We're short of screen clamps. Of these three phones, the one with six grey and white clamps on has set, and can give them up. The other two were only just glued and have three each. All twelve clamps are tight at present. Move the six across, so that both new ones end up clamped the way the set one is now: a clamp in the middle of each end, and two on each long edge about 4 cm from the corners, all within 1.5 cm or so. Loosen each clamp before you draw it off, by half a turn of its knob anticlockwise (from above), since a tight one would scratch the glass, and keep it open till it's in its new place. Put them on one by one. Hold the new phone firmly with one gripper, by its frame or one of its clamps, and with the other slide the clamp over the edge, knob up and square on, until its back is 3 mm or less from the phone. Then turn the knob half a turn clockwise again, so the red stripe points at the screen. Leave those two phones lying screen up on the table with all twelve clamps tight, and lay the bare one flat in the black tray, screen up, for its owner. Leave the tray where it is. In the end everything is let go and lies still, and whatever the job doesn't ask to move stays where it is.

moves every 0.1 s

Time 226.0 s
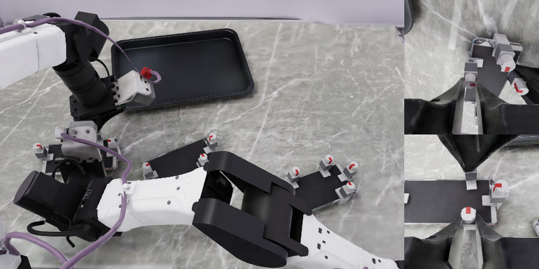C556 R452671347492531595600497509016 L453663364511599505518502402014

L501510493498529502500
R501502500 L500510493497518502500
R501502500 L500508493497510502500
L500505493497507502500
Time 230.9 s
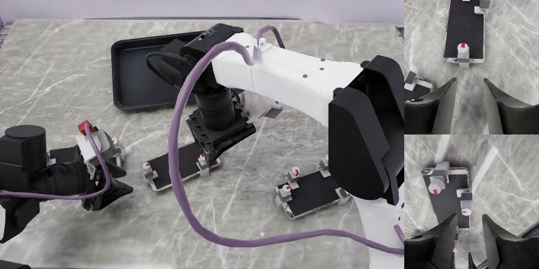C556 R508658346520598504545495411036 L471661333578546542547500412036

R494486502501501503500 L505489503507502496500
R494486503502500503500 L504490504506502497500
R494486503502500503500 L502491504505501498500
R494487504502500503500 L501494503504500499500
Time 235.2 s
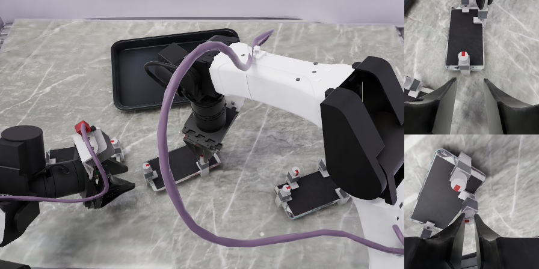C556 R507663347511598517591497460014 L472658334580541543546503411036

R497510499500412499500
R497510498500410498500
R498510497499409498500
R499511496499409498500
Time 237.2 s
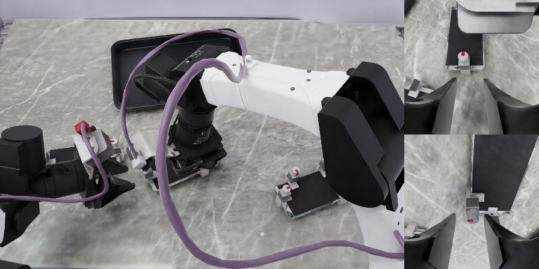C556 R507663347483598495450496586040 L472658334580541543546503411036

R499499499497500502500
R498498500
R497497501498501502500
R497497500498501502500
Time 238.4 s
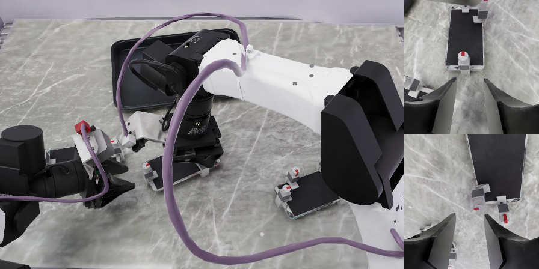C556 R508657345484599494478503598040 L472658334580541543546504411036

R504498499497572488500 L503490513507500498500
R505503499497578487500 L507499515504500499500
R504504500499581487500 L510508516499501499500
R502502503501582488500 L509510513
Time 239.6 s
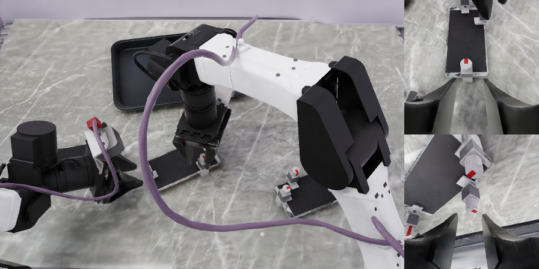C556 R505663343513599499592488463034 L475661338582541540543502410036

R506489512517574496500 L500497505
R506484510517560497500 L499499502
R505484508516548498500
R505487506513532498500
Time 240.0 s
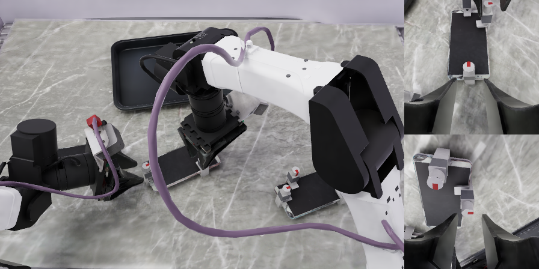C556 R505662345517598500558490419034 L475661338582540541543502410036

R505490504510521498500
R503490504509511499500
R503490502508506499500
R503489501507503499500
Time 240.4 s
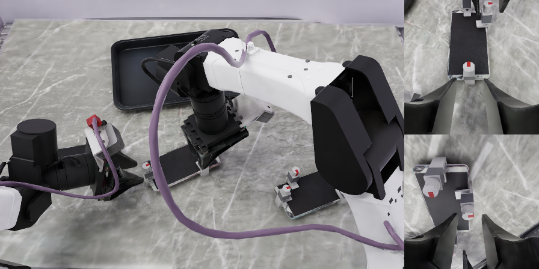C556 R506663345519598500547491412034 L475661338582540541543502410036

R503488502507502499500
R502488502506501500500
R502492502504501500500
R502498501
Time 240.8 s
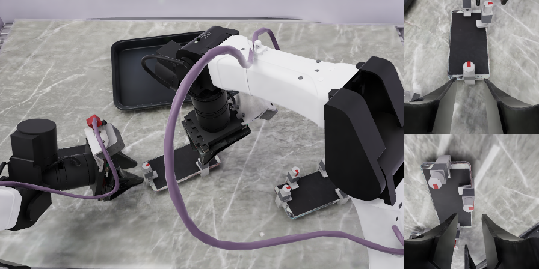C556 R506659346518598506546497411034 L475661338582540541543502410036

R501503500
R501505499
R500504499
R500504499
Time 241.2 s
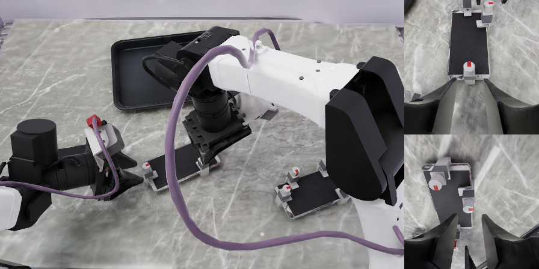C556 R506659346519598506545497411034 L475661338582540541544502410036

R499503500
R499503500
R499503500
R499503500
R499503500
R496507502500497501500 L502498507503498500500
R494510505501495502500 L505495513506497499500
R495517505501494501500 L508500515505497499500
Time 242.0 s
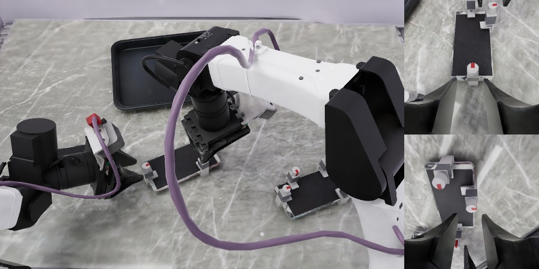C556 R505659347517598508547499412034 L475661340581540543545504411036

R498523503500494500500 L512507513503498499500
R502526501499495498500 L513513508500499499500
R504526499498495498500 L513513505500499499500
R505520500498496498500 L510509504501500499500
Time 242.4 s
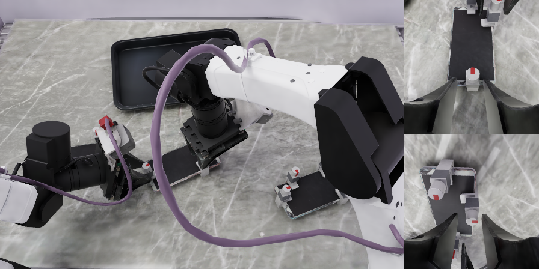C556 R505665346518598507550497414034 L479666341581542542546502411036

R505515500499497498500 L508506503501500500500
R504510500 L505502502
R503508500 L504500501
R504506500 L503499501
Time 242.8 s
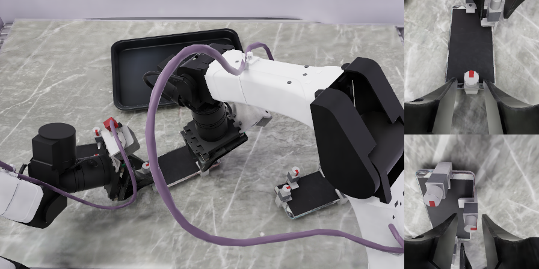C556 R506667346518598507552497414034 L480667342580542542546502411036

R503505500 L503499501
R504505500 L503499501
R504505500 L503499501
R504505500 L502500501
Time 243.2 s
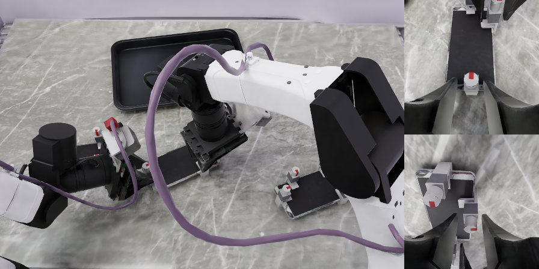C556 R506668346518598507552497415034 L480667342580541543546502411036

R503505499
R502503500
hold
hold
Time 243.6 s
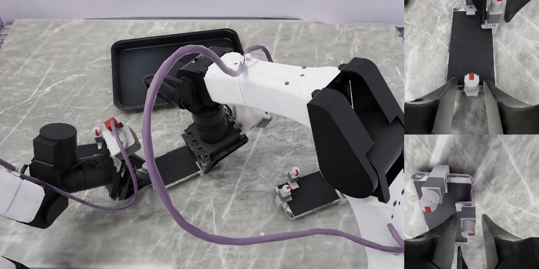C556 R506669346519598507553496415034 L480667342580541543546503411036

hold
hold
R499500501500500500466 L501500498500501500464
R499501500500500500466 L501501497500501500464
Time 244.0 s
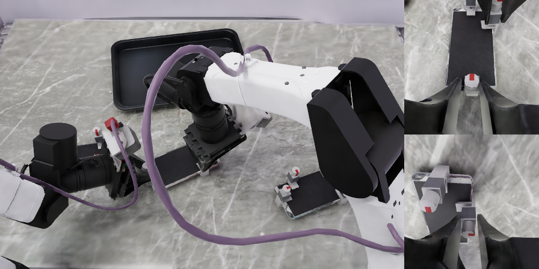C556 R506669346519598507553496415020 L480667342581541543546503411020

R499501500500500500478 L503503491496503499476
R499501500500500500484 L504505486492504498485
R501501498499500499484 L501502494490502496485
R502500497498500499484 L498499503489501494485
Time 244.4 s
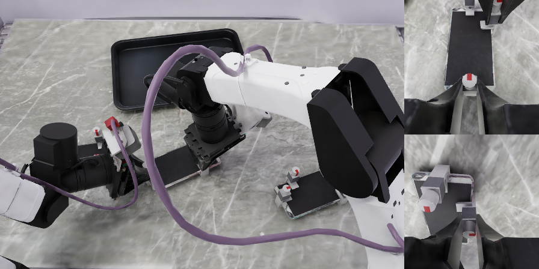C556 R506669346519598507553496415017 L481667342581541542546500411016

R500499499 L498499503490501495490
R497498501499501500490 L498499500493502496490
R500498496 L499499497495501498490
R502499491 L499499497496501498490
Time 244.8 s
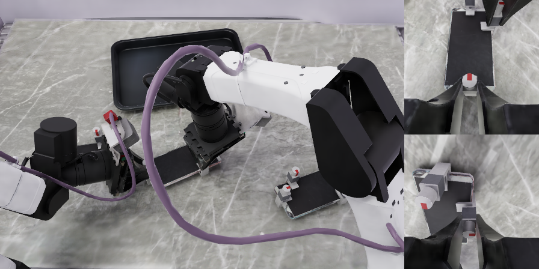C556 R506668346519598507553496415017 L480667343582541539545495411016

R506499484 L499499497496501498490
R511499478 L499499497497501498490
R515499474 L497497503501499500490
R517499469496500498490 L495495509506497501490
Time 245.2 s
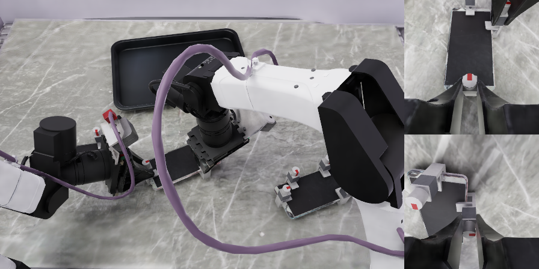C556 R508668344517598509553499415017 L480667343583541538545493411016

R514499473496500497490 L499498501508499503490
R512499477496500497490 L502502493509500505490
R509498482496501497490 L502502493509500505490
R508498483496501498490 L500501495509500504490
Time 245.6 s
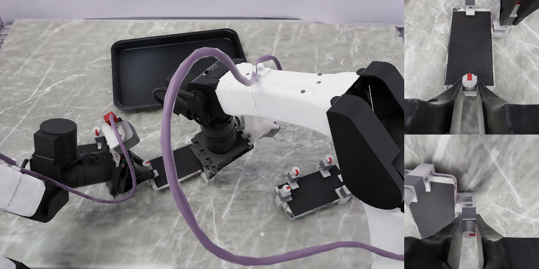C556 R509669341517598509553499415017 L481667342582541540545496411016

R507498484496501498490 L499501496507500503490
R507498484496501498490 L499501497506500503490
R507498484495500497490 L499501497506500503490
R507498484495500497490 L499501497505500503490
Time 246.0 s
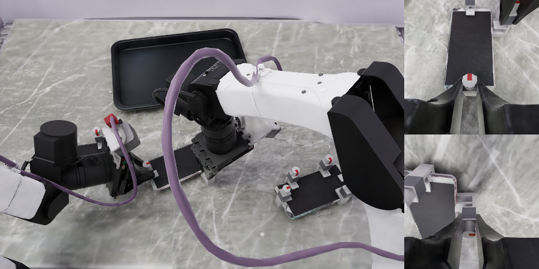C556 R509669341517598509552499415017 L481667342582541541546498411016

R507498485496500497490 L499501498505500503490
R507498487496500498490 L499501499503500502490
R505498491497500499490
R501498497
